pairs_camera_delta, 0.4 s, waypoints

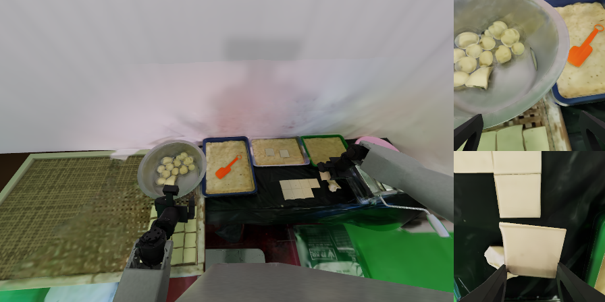R 528 122 784, -2 57 82, -4 -82 57, 46. L -177 181 593, 6 -31 95, 100 7 -4, 89. Base. Head 0 56. Camera 785, 2 -55 -83

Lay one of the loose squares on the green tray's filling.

R: position x=+26 y=-80 z=+49 rotation rx=+0.7 ry=-1.7 rz=-2.2 grip=-2 | L: position x=+0 y=+0 z=+0 rotation rx=-0.3 ry=+0.0 rz=-0.2 grip=-1 | base forward=+0 left=+0 turn_left=+0.0
